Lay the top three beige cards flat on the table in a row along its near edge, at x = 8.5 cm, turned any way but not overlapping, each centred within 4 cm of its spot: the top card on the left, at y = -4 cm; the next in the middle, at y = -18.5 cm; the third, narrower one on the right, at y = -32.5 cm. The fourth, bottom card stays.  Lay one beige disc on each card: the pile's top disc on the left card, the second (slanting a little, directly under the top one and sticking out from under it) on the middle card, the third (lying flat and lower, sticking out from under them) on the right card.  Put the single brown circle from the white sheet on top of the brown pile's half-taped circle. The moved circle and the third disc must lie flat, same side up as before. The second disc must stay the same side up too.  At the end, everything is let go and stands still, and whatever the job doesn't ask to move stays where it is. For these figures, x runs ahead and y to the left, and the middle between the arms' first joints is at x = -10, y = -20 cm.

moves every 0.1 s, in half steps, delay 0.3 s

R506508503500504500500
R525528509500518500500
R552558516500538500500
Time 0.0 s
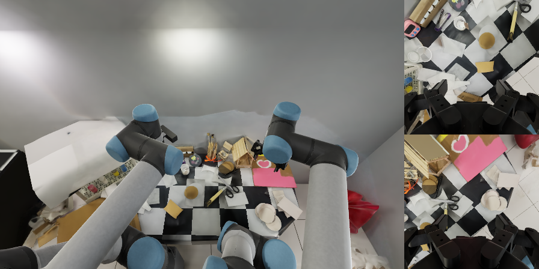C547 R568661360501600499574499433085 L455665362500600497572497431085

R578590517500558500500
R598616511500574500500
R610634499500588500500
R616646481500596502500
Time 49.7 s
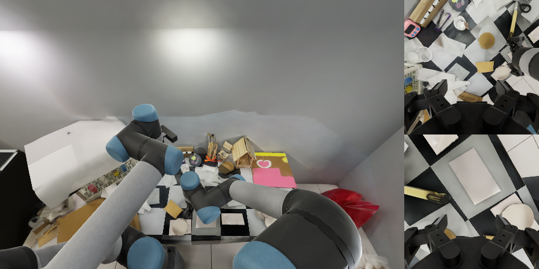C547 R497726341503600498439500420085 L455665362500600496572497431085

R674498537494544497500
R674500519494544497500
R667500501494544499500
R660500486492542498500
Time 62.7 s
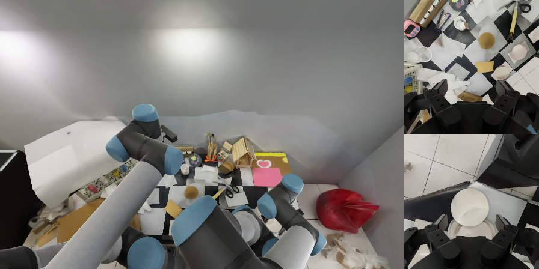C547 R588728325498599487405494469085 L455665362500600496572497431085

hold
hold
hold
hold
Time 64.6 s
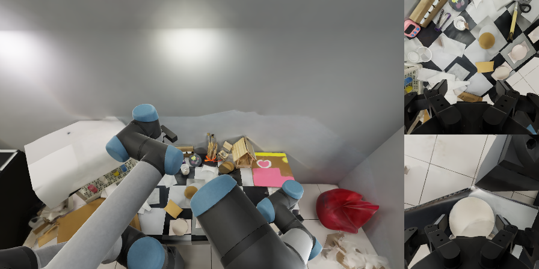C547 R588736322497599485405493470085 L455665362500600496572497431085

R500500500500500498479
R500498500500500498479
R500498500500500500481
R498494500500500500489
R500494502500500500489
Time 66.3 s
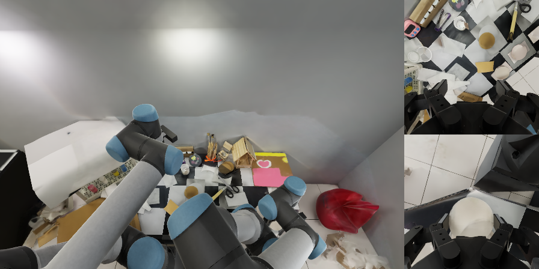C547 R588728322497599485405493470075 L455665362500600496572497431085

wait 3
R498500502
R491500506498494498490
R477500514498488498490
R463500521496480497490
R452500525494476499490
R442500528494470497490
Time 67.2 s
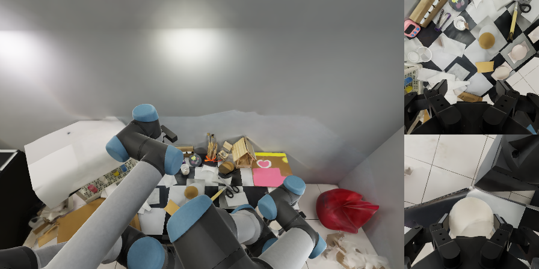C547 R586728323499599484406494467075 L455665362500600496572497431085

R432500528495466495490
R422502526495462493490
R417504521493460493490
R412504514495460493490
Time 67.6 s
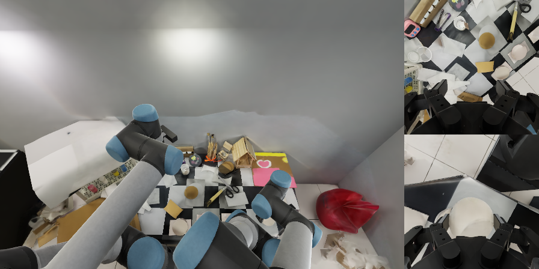C547 R576728328504598482413494451075 L455665362500600496572497431085

R409504507495460493490
R410504503498462491490
R413506496498464491490
R420506491500466492490
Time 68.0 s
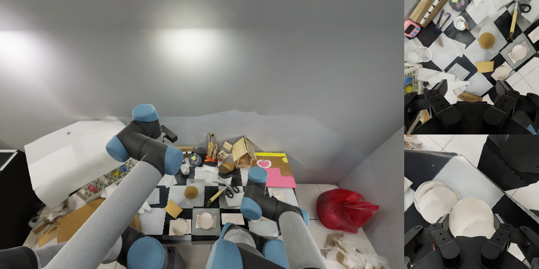C547 R560728331513597481428496431075 L455665362500600496572497431085

R429506486499470494490
R441506487501476494490
R456506487501482494490
R473504491501488496490
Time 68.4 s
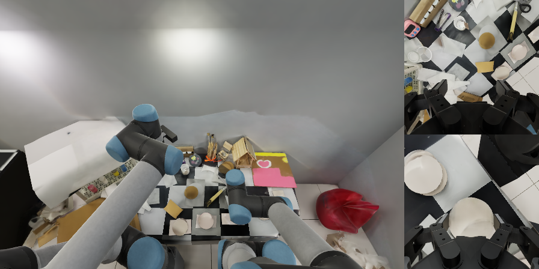C547 R545729330522596483444498417075 L455665362500600496572497431085

R489502496
hold
hold
hold
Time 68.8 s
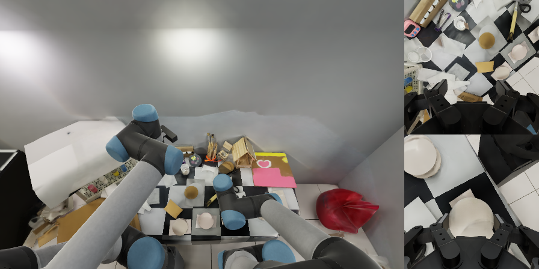C547 R539730328525596486452500412075 L455665362500600496572497431085

hold
R500508502
R500514502
R498520502
R498522498
R501520496
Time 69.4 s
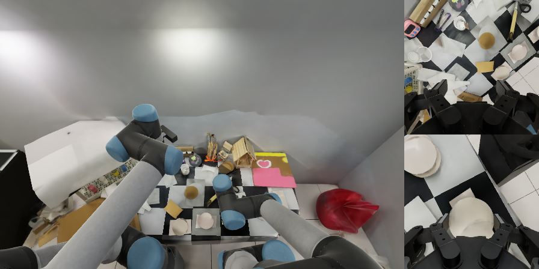C547 R539731328525596486452500412075 L455665362500600496572497431085

R503518494
R503512494
R503510494
R503504496500500500514
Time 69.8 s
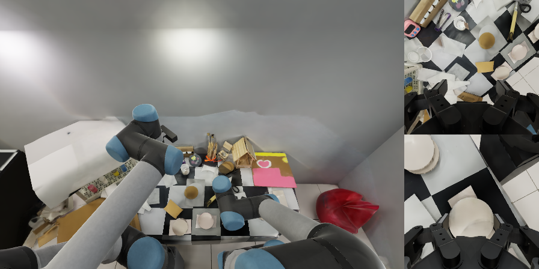C547 R539734329525596486452500412075 L455665362500600496572497431085

R501502496500500500510
R501500496500500500510
R501500496
R502494498
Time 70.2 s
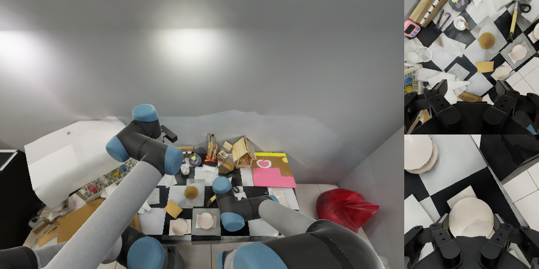C547 R539735328525596486452500412083 L455665362500600496572497431085

R500492498
R500480500
R500472502
R499464504
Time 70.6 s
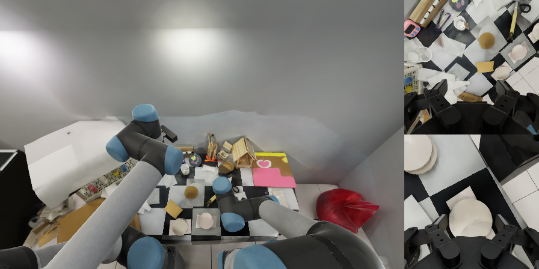C547 R539734328525596486452500412085 L455665362500600496572497431085

R500464502
R500474502
R500486502
R499498504
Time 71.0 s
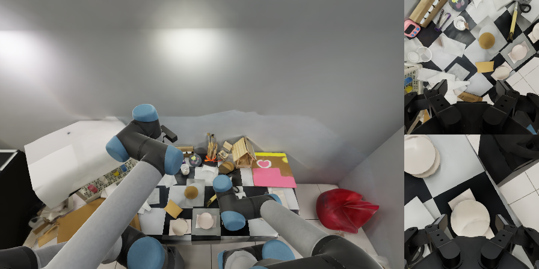C547 R539729328525596486452500412085 L455665362500600496572497431085

hold
hold
hold
hold
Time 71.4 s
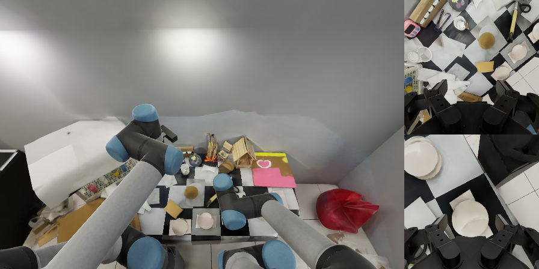C547 R539728328525596486452500412085 L455665362500600496572497431085

hold
R495498507500502500500
R479494524504508503500
R456492549509516504500
R432490570515524507500
R406492586517528509500
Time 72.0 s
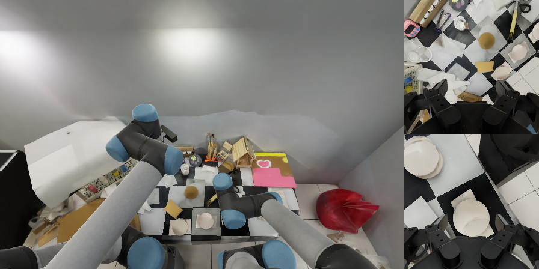C547 R538727329525596486450500413085 L455665362500600496572497431085

R386494596518534514500
R369502597517536516500
R360506591515538517500
R355512578511534516500
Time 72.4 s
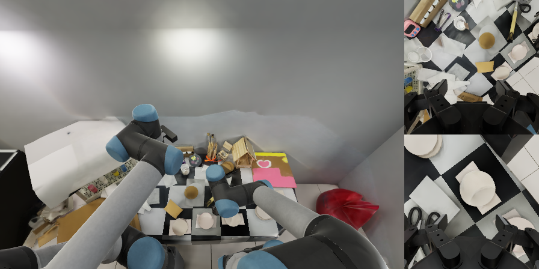C547 R523725344517598493437505423085 L455665362500600496572497431085

R361516565509532516500
R376520550507528516500
R402518534504522513500
R435514518500514508500
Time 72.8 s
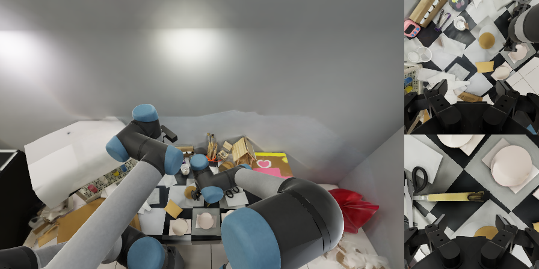C547 R498727359506600498421504439085 L455665362500600496572497431085

R470508507500506502500
R494504501
hold
hold
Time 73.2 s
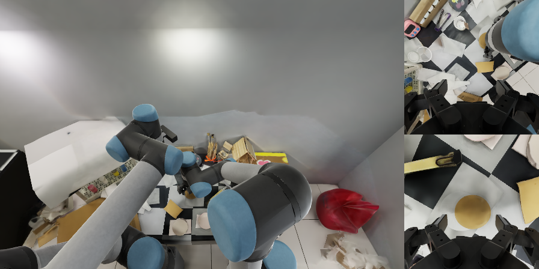C547 R484729364500600500414500448085 L455665362500600496572497431085

hold
R500514500
R500524500
R500532500
R500530498
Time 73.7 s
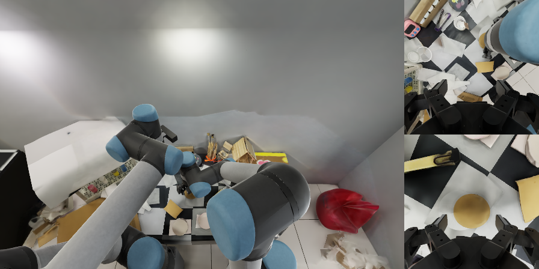C547 R484729364500600500414500448085 L455665362500600496572497431085

R501524496
R501518496
R501516496
R503516496
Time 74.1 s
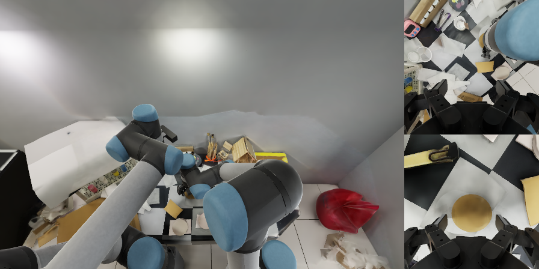C547 R484734365500600500414500448085 L455665362500600496572497431085

R503514496
R501510496
R501508496
R501506496
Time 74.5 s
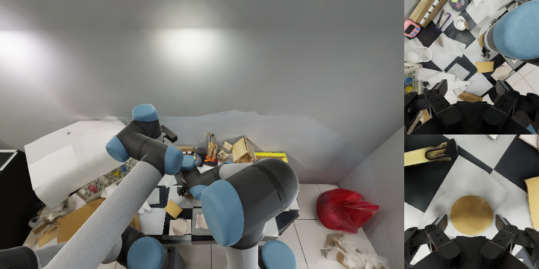C547 R484736365500600500414500448085 L455665362500600496572497431085

R503504496
R502502498
hold
R500500498500500500479
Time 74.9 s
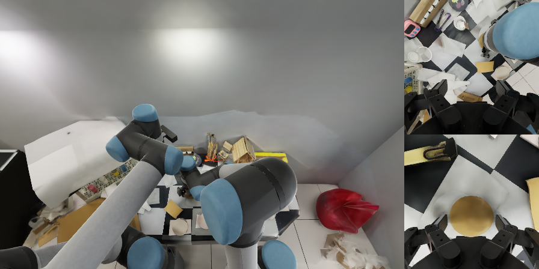C547 R484737364500600500414500448085 L455665362500600496572497431085

R500500498500500500479
R500498500500500500482
R500496500500500500489
R500494500500500500489
R500492500500500500489
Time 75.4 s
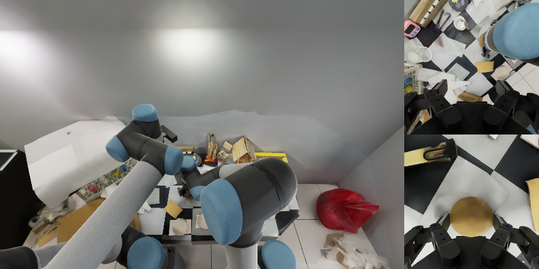C547 R484737364500600500414500448074 L455665362500600496572497431085

R500480500
R500470502
R500462502
R499462504
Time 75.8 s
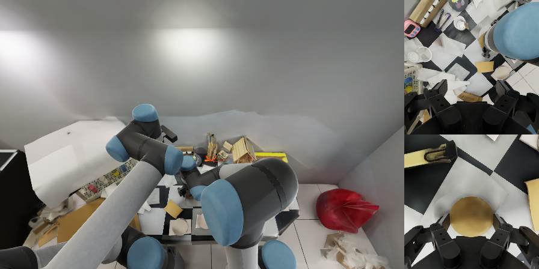C547 R484736364501600500414500448074 L455665362500600496572497431085

R497468504
R497480504
R497490504
R499494504
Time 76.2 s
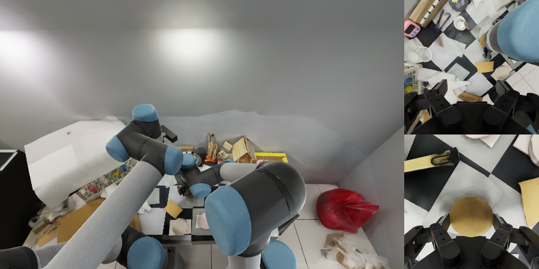C547 R485730364501600499414500448074 L455665362500600496572497431085

R500494502
R500496502
R500496502
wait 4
R508498512500508500490
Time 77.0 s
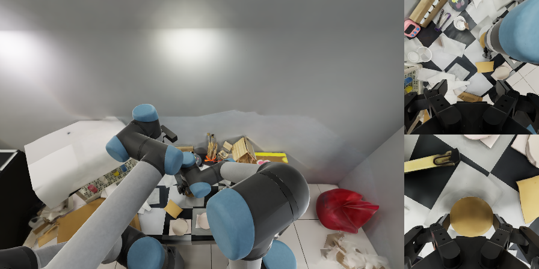C547 R484729364500600500414500448074 L455665362500600496572497431085

R531498539500528500490
R569496576500556500490
R606496606500580500490
R637496622500598500490
R658498622500606500490
R666500609498606500490
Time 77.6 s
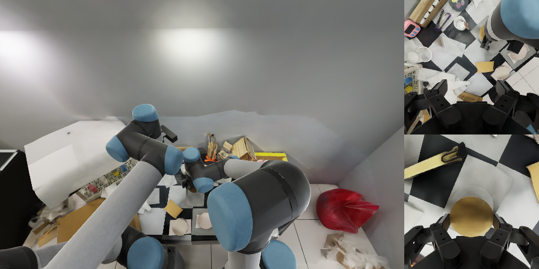C547 R495728375500600500403500475074 L455665362500600496572497431085

R658500589498594500490
R632500564498576500490
R589502537500550500490
R540504514498524500490
